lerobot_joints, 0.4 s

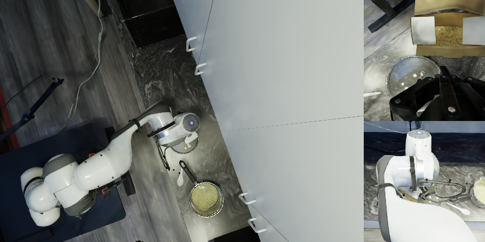R joints -1 33 8 -86 2 109 41, 649 88 125, -20 10 -98, 59 81 -4, 0. Camera 662 19 1404, 2 6 -100, 93 -36 0
{"j1.pos": -1.0, "j2.pos": 33.1, "j3.pos": 7.9, "j4.pos": -86.2, "j5.pos": 2.3, "j6.pos": 108.8, "j7.pos": 40.6, "grip.pos": 0}

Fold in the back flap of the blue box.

{"j1.pos": -1.7, "j2.pos": 33.5, "j3.pos": 8.9, "j4.pos": -85.5, "j5.pos": 3.8, "j6.pos": 108.5, "j7.pos": 38.2, "grip.pos": 0}
